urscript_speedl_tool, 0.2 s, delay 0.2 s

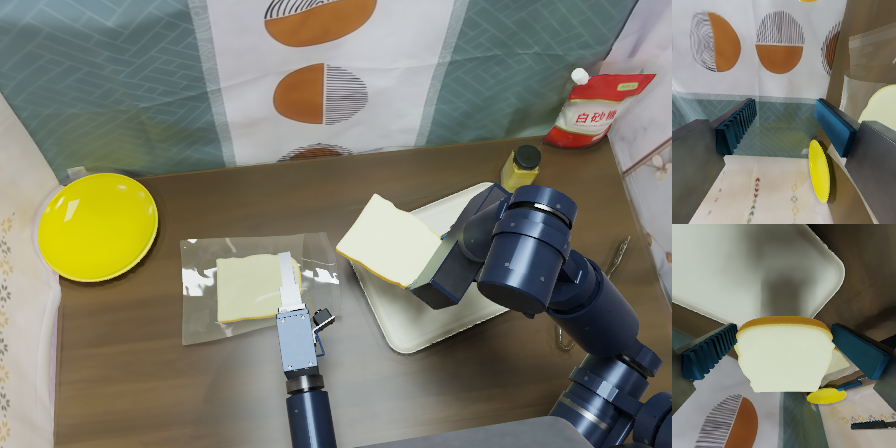R 138 826 282, -21 97 15, -57 0 -82, 87. L -71 823 273, -18 1 98, 0 100 -1, 55. Camera 971, 0 92 39, 100 0 0

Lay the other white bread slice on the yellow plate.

speedl(in_tool([-0.134, -0.004, 0.035, -0.27, 0.00, -0.98]), a=5) # right
rq_move(55) # right
speedl(in_tool([0.037, 0.002, -0.008, 0.00, 0.00, 0.00]), a=5) # left
rq_move(102) # left
